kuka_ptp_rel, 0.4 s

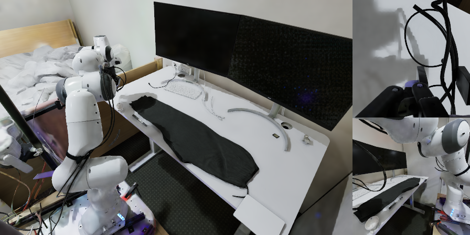R joints 55 37 -1 -66 0 105 31, 429 604 95, 0 0 -100, -42 91 0, 36. Camera -37 -471 773, 53 53 -66, 70 -71 0

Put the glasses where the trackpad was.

PTP_REL {A1 -0.01, A2 1.47, A3 0.00, A4 -4.32, A5 0.01, A6 5.78, A7 0.02}
GRIP(0.0)
